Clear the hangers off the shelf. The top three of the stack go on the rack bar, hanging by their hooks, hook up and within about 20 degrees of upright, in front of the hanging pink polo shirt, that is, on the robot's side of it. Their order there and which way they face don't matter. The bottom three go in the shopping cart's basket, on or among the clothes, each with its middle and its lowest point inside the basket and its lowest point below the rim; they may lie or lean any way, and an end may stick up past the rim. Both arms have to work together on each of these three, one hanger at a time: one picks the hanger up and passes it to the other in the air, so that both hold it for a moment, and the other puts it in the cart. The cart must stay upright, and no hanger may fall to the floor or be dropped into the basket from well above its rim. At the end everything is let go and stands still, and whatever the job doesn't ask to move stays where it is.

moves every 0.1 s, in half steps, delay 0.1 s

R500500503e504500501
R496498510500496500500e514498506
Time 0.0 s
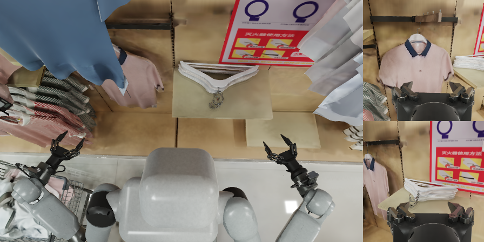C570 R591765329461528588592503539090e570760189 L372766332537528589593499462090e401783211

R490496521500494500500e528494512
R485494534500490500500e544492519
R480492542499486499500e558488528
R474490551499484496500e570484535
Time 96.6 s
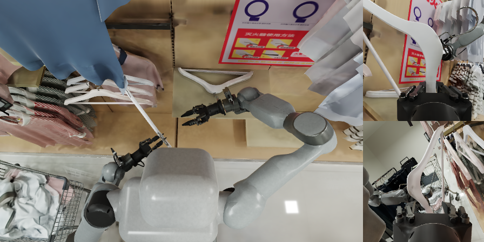C570 R490764346407526473491554584064e599686307 L469778333576489564563487423025e389768202

L445446461486472505490
L444448462486470505490
L454452467489474506490
L462462473491480506490
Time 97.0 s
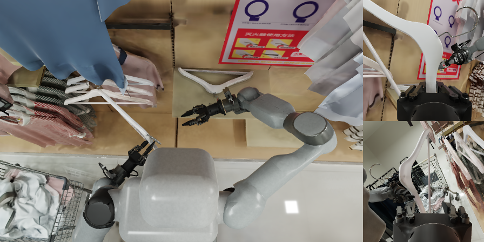C570 R490764346407526473491554584064e599686307 L457769326561499579578483440025e393749185

L480478486496490504490
L496490496
L500496500
hold
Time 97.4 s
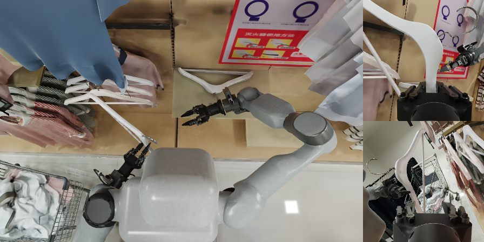C570 R490764346407526473491554584064e599686307 L454766324557501582581483444025e397741179

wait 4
L490504504499498499490e500502500
L463516519494488500490e499504501
L425536537490476504490e500508503
L383550549486466505490e500512506
L342562556482456507490e498516507
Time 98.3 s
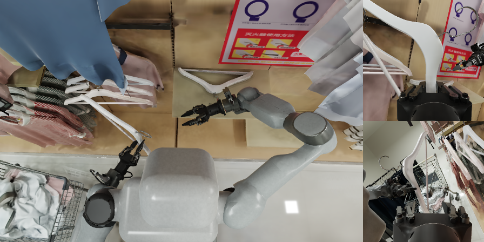C570 R490764346407526473491554584064e599686307 L435774333539510591591480463025e397743180

L303568553479448510490e497520508
L269568541476442510490e497522511
L240562519476434510490e497522511
L220552494476428510490e497524511
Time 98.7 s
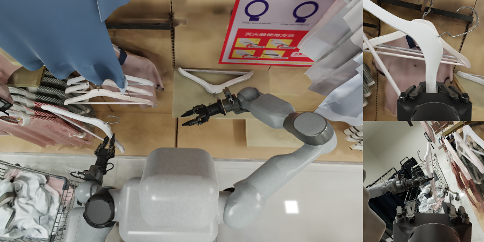C570 R490764346407526473491554584064e599686307 L393786339501526596598482504025e397746181

L211540461476426507490e496524513
L214524427477424505490e497524514
L226510396477424505490e497524514
L251498371479428501490e496526515
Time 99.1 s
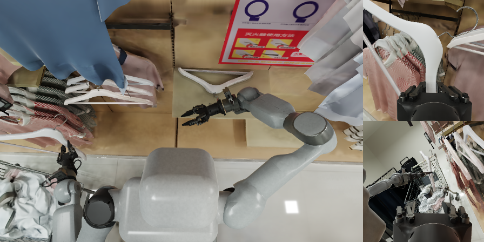C570 R490764346407526473491554584064e599686307 L328793321446544571576491564025e396751184

L280488351482430498490e497524514
L313480339485434496490e497522514
L351476341486440494490e497522514
L380474346489446494490e497520514
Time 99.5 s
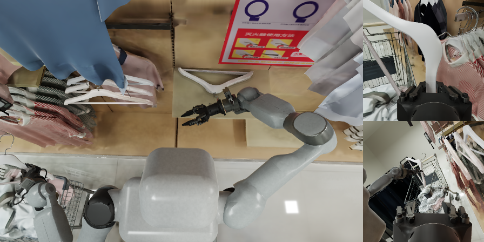C570 R490764346407526473491554584064e599686307 L292791288423554533539499592025e396755186

L410476362492456494490e497516511
L434480378493464493490e498514510
L455484402496470493490e498512510
L470488429497478494490e497510508
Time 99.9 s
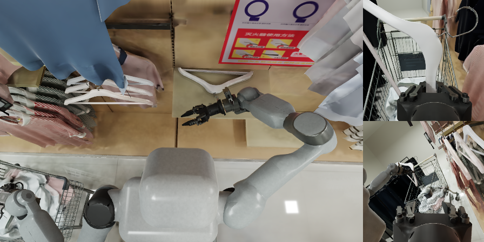C570 R490764346407526473491554584064e599686307 L281787266420559512517502599025e396758188

L484492460497488497490e497506506
L490496484e499502501
L496498499
hold
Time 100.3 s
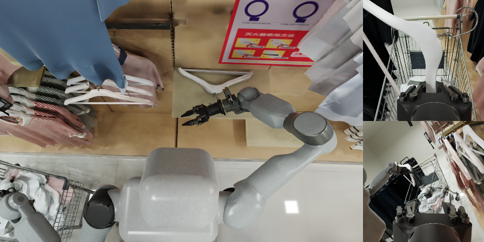C570 R490764346407526473491554584064e598686309 L279786261421561508512503599025e395758189

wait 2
R506516506500500494500e494498506
R524556527503496477500e479494521
R549608556508494456500e456490543
R575642589514492439500e431488561
R603654612519488425500e411490572
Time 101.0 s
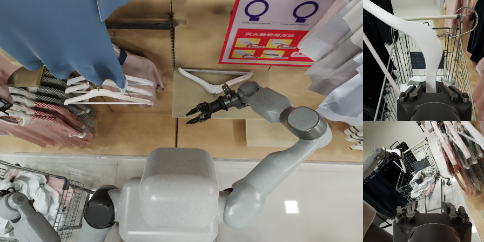C570 R501783357419552472503551586064e590684315 L279786261421561507511503599025e395758189

R623640640524488418500e396494576
R628610663528488417500e384502573
R621572676534488420500e380508566
R600532674533488428500e385512554
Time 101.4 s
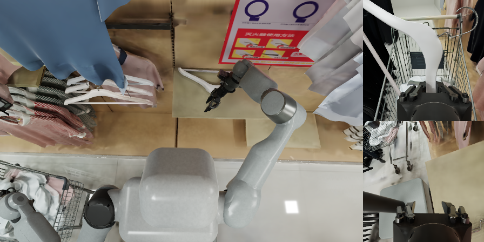C570 R528807389466592483520525595064e571684328 L279786261421561507511503599025e395758189

R574500657530488440500e396516542
R545484626526490455500e419516529
R519486577516494473500e449510516
R504496530507498490500e479506507
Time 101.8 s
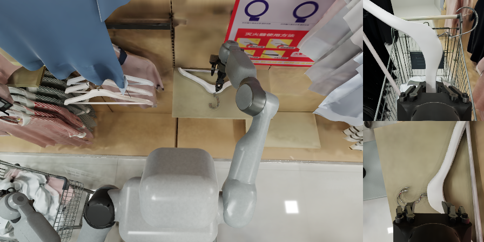C570 R540804415499600499519501598064e555686335 L279786261421561507511503599025e395758189

R501504504
R504504496
R503502497
hold
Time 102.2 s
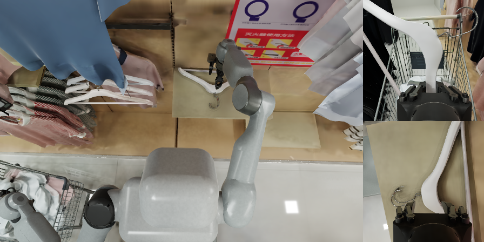C570 R540805415500600500518500598064e553686335 L279786261421561507511503599025e394758189

hold
L499518504500502497490e497498500
L493566515497506489490e483496505
L490628527492512480490e464492515
L493678524485514473490e452490522
L501708507481514469490e443486528
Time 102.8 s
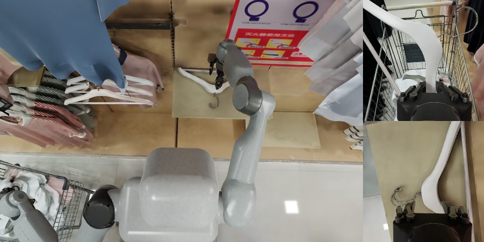C570 R540805415500600500518500598064e553686335 L277814267431572510522507597025e387756193

L507714485476516470490e442484532
L512698458471514473490e444484532
L514666439472512477490e452484530
L508622439476510484490e463486525
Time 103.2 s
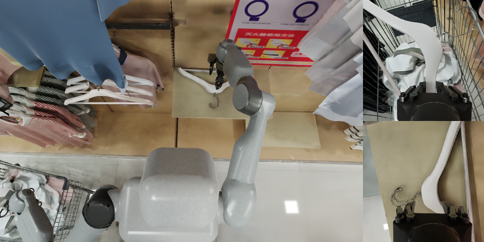C570 R540805415500600500518500598064e553686335 L279850260446584503535519592025e377754198

L505572451485504490490e479492515
L502528479494500497490e491496506
L500508494
L503504500
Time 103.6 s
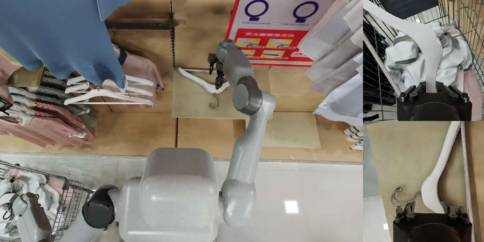C570 R540805415500600500518500598064e553686335 L279856256448585500536522591025e374753200

hold
hold
R494510503 L501512499499502499490
R490522504 L501520499499502496490
R484530504 L500524497497502494490e469472514
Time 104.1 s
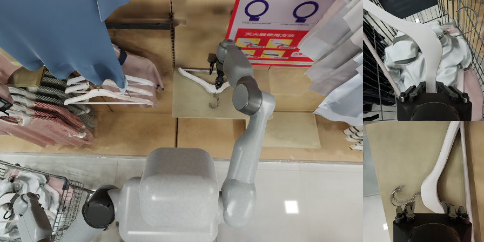C570 R540807416500600501519499598064e553688336 L280858256449586500537522590025e372751201

R480530503 L500524497e460464516
R480530505 L500524492494504497490
R484520504e504528507 L504520487494502497490
R487518501e506526506 L502518493497502497490e474476517
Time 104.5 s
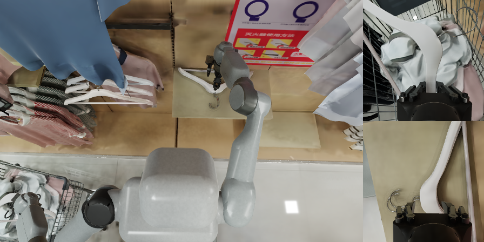C570 R538811417501600501518499598064e552691337 L280862255451587499539523589025e367747204

R484518501 L501526499497502497490e466472525
R490522501 L499530490493504496490
R489524503 L503532489494502494490
R486524503 L500530494496502496490
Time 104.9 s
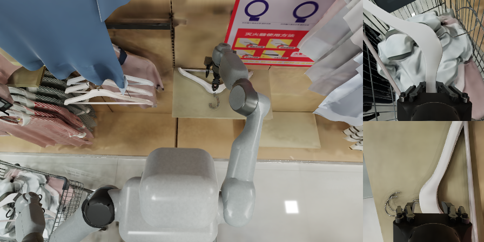C570 R537815417500600500519500598064e552695338 L280867255453588497541524588025e362745209

R486522503e498532507 L501528496496502496490e476490529
R487518501e501528504 L500528494496502496490e473486532
R490514498 L497528491494504497490
R499512499 L502528490496502496490
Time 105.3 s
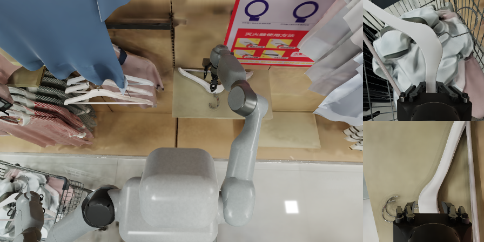C570 R535818418500600500518500598064e552698339 L280874255456590496544525586025e359745214

R499510499 L501524496
R497510500 L500520497497502497490e486496525
R497510500 L501520496e481492527
R497508500 L497516494496502499490
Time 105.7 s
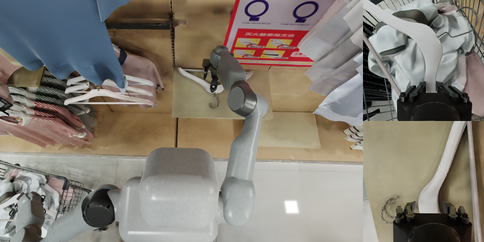C570 R535820418500600500519500598064e552700339 L280877255458590496545525586025e357746218

R494508500e507518502 L503518494
R494506500e507518502 L500512497499502499490
R494506497 L500510500500502497490
R499506499 L500512497497500497490e490496518
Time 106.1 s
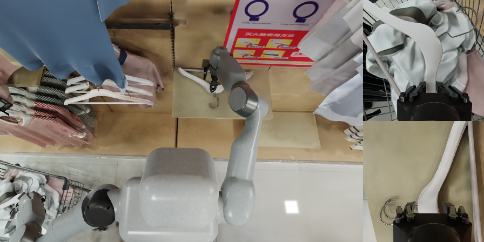C570 R535821418500600501518499598064e553701339 L280880254459591495546526585025e356746221

R497506497 L499510499e487496521
R497506497 L499510499
R496506499 L501512496499502499490
R496506499 L503512497
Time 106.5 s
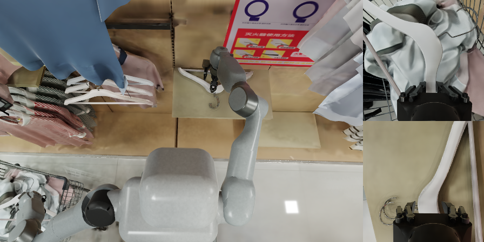C570 R535821418500600500519500598064e553702339 L280882255460591494547526584025e355746224

R496506499 L501510496497500497490
R496504499e504516501 L503510497e493500515
R497506500e504516501 L499510499e491498517
R494506497 L499510496499502499490
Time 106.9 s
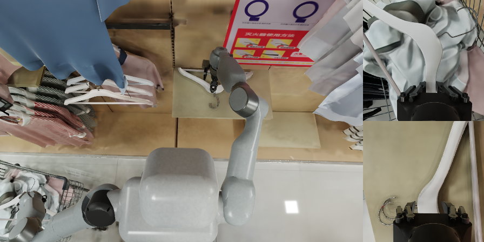C570 R535822418500600501518499598064e554703339 L280884254461592493548526584025e354747226

R497506497 L501512496
R496504499 L500510497
R496504499 L501508499
R496504499 L503504497
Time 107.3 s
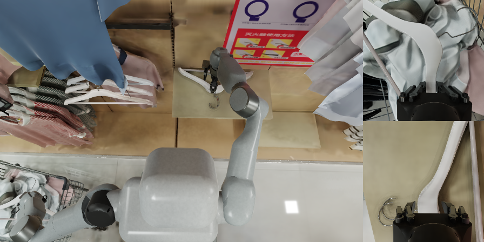C570 R535822418500600501519499598064e554703339 L280886254461592493548527584025e354748227

R494502497 L503502497e496494507
R496502499 L503502497e496494507
hold
hold
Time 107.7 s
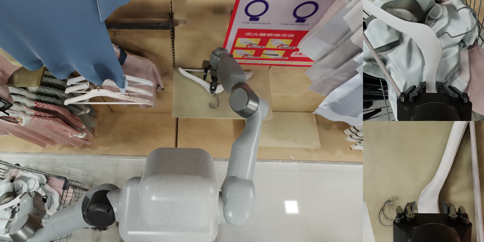C570 R535823418500600500519500598064e554703339 L280886254461592493548527584025e354748228

hold
hold
hold
L500504500
L500508500
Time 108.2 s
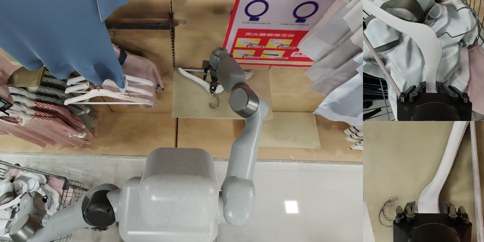C570 R535823418500600500519500598064e554704339 L280886254461592493548527584025e354748228

L500508500
L501510499
L500510500
L500510500e497504514
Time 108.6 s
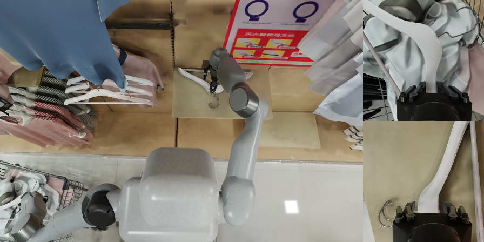C570 R535823418500600500519500598064e554704339 L280888254461592493548526584025e354749229

L499510499e496504515
L496504499
L496504501
L497508503
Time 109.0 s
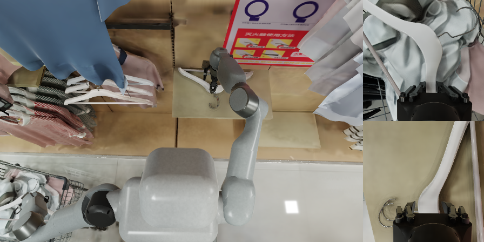C570 R535823418500600500518500598064e554704339 L280890254461592493548526584025e354751230

L500510500
L500510497
L499506499
L500506500
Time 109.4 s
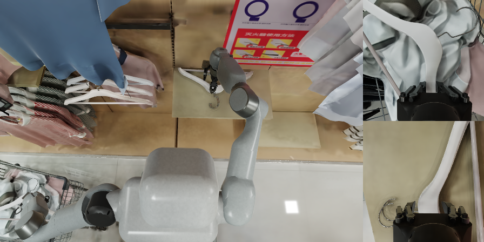C570 R535823418500600500518500598064e554704339 L280891254461592493548526584025e355752231

L500510500
L500512500
L500510500e498506516
L500506500e496500513
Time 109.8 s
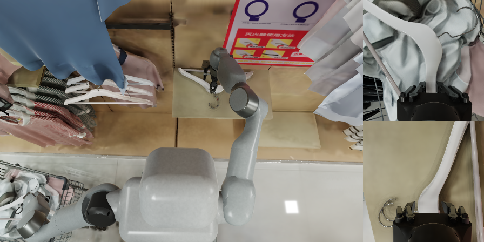C570 R535823418500600500518500598064e554704339 L280893254461592493548527584025e355754232

L500500500
L500500500
hold
hold
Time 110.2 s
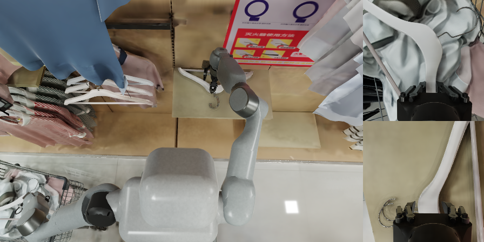C570 R535823418500600500518500598064e554704339 L280893254461592493548526584025e355753233

hold
L500500500500500500532
L500500500500500500532
L499500499499500501528
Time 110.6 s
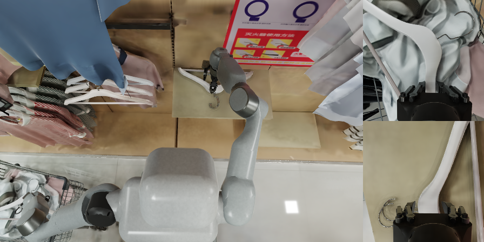C570 R535823418500600500518500598064e554704339 L280893256462592494548525584044e355753233

L494498489497500503511
L496500490
L499500493
L500500494
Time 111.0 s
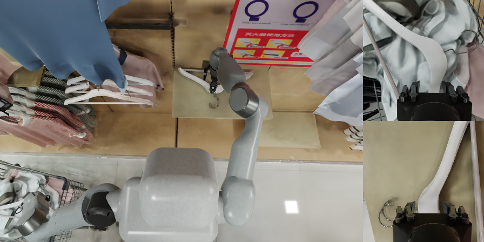C570 R535823418500600500518500598064e554704339 L280893254461592493548526584055e354752233

L500500494
L499500496
hold
L507484499
L514466500
L524446513
L531436523
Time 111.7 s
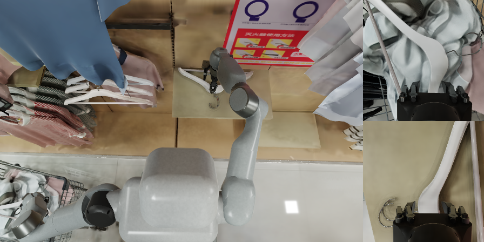C570 R535823418500600500518500598064e554704339 L281886252460591492547528584055e352744231

L539430532507506499500
L545424537508510500500
L550418543508512500500
L555414550513514499500
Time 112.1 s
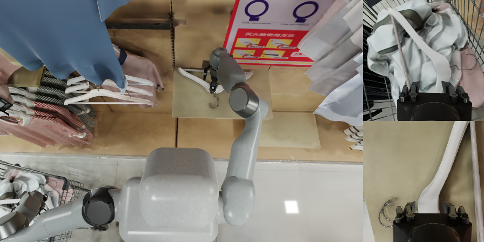C570 R535823418500600500518500598064e554704339 L287870258458591498550525583055e348724227

L554412553514514500500
L552408553516514502500
L552406561516514502500e548470400
L552404561516512502500e556484400
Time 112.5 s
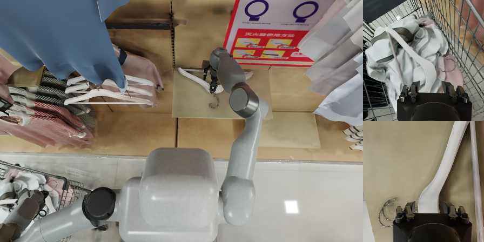C570 R535823418500600500518500598064e554704339 L297849267457590510558519579055e353710213

L551404567518512502500
L550402569518514502500
L550404560516514502500e558498427
L549404559517514503500e563510427
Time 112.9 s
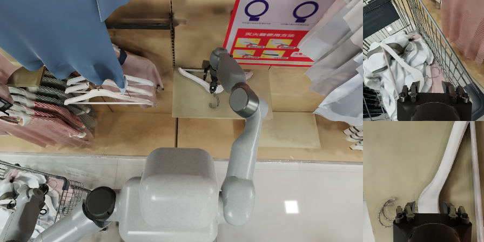C570 R535823418500600500518500598064e554704339 L305832275457588521564513576055e362706199

L547402566520514503500
L549400564517516503500
L546402556514514503500
L547404554514514503500e544498462
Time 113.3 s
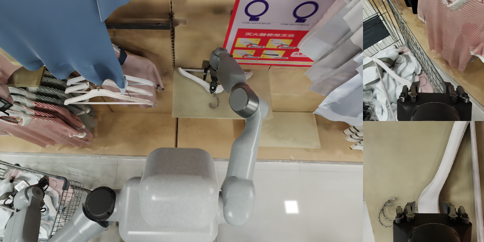C570 R535823418500600500518500598064e554704339 L313812286457583534570507571055e373705189

L543414550514512503500e540506467
L538422547514512503500
L524454530508508500500
L510484513
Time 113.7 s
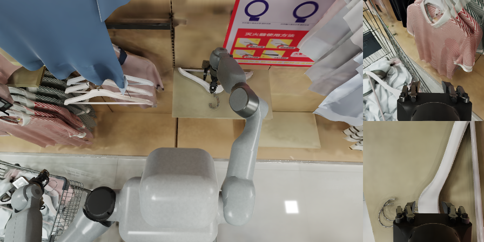C570 R535823418500600500518500598064e554704339 L319798293458580543575503567055e379704184

L504498507
L504498507
L506498506
L506498506
L504498507
L503498506
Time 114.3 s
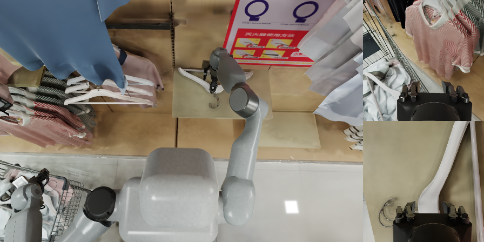C570 R535823418500600500518500598064e554704339 L320798293459580544575502566055e379704184

hold
hold
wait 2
L500502503503500500500e501504499
L503510511509500497500e503518497
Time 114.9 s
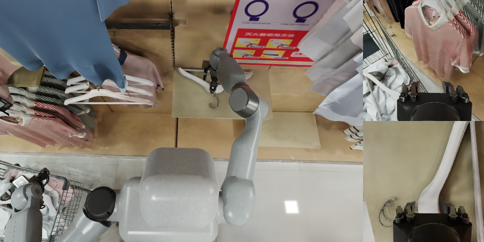C570 R535823418500600500518500598064e554704339 L320798294459579545575502566055e379706184

L507522521514502495500e504536493
L509530535523502492500e507554493
L518540550530504490500e509568494
L529546561537508489500e510584496
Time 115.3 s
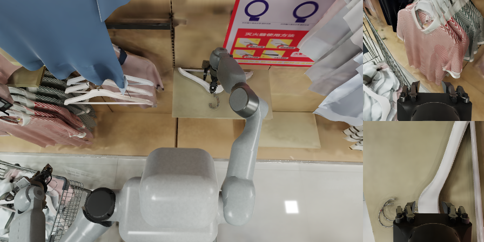C570 R535823418500600500518500598064e554704339 L323803303464573559577488563055e380715183

L547550574540512486500e513596502
L567552586543518486500e513608510
L593548602545524486500e512616521
L623546609545530486500e515622533
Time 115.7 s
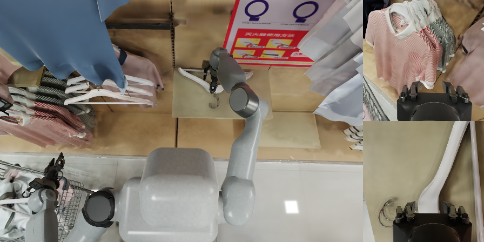C570 R535823418500600500518500598064e554704339 L337811321480552583583463543055e382736186

L654534618548538489500e515624547
L684520617550546491500e515622558
L714506610550552494500e516616571
L735492595550556496500e516610582
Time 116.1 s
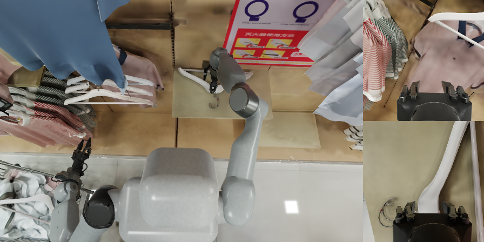C570 R535823418500600500518500598064e554704339 L376814346514518597587451496055e385760197

L752480573550562499500e516600591
L755472547549564502500e516590596
L747470519547566505500e514576601
L733476490545566509500e513564599
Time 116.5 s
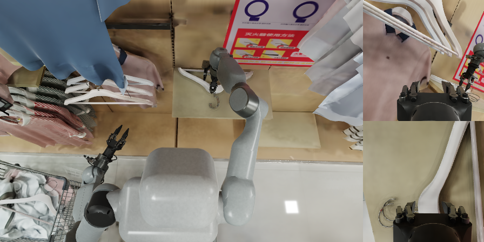C570 R535823418500600500518500598064e554704339 L429807356558485580573465441055e388779216

L708482470544562510500e511552595
L677492456537556512500e512540586
L642500451531548512500e509530575
L608506453527540510500e508520562
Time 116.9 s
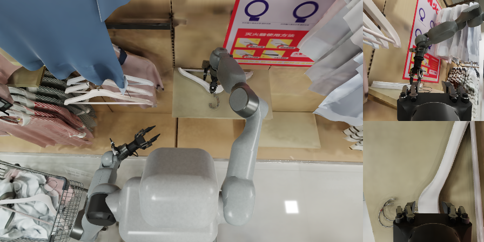C570 R535823418500600500518500598064e554704339 L467804347586474543543493410055e390788233

L574510461520530509500e505514548
L541508476511518506500e502508528
L516506490504508501500e503504511
L506504497
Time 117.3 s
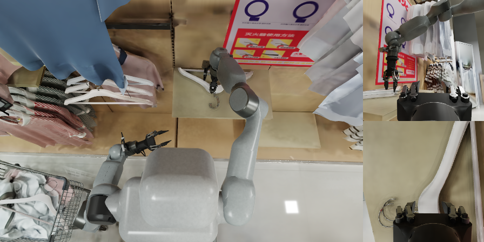C570 R535823418500600500518500598064e554704339 L476805342593474527529503404055e391790240

L503504497
L503504497
L503504497
L504502496
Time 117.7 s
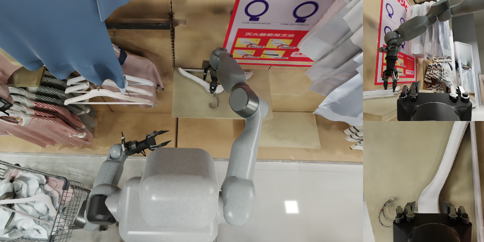C570 R535823418500600500518500598064e554704339 L477806342593474527529503404055e391790241

L503502497
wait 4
R500500500499500499460
R500500500499500499460
R501502499499500499460
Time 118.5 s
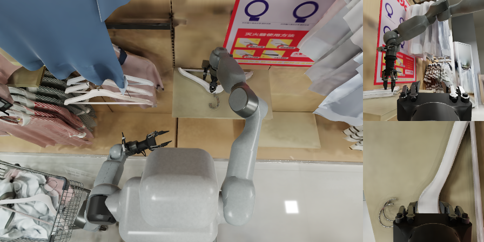C570 R534823418500600500518500598045e553704339 L477806342593474527529503404055e392790241

R504502499500500500460
R504502499500500500460
R503502497500500500460
hold
